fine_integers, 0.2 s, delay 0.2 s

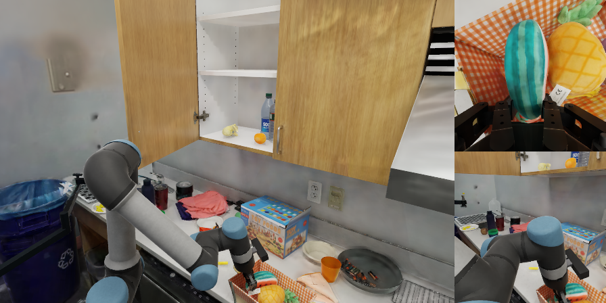R 429 -217 86, 29 -5 -96, -51 -85 -11, 26. Camera -295 -716 873, 73 62 -30, 65 -76 0
42888,-21740,8650,-29640,8397,-4568,2559

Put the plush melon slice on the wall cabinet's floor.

42538,-19883,19788,-29716,7802,-5039,2
